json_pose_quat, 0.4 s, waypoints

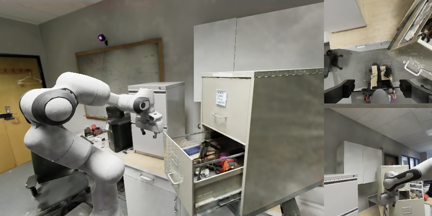R 331 -17 418, 2 2 -100, -9 -100 -2, 78. Camera -338 -563 783, 81 54 -23, 54 -84 -5
{"arm": {"position": [0.331, -0.017, 0.418], "rotation": [0.010, -0.999, 0.046, -0.007], "gripper": 0.078}}

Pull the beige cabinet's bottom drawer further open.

{"arm": {"position": [0.347, -0.082, 0.477], "rotation": [0.003, -0.987, 0.163, -0.004], "gripper": 0.061}}
